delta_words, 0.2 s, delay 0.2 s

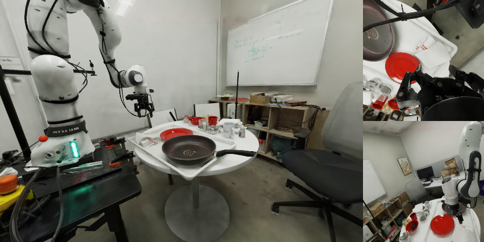R -266 231 931, 2 100 0, -95 2 30, 88. Camera 415, -2 28 96, 100 5 0

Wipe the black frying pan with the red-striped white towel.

R left 5 up 9 near 5 ccw 1 tipleft 1 open 1
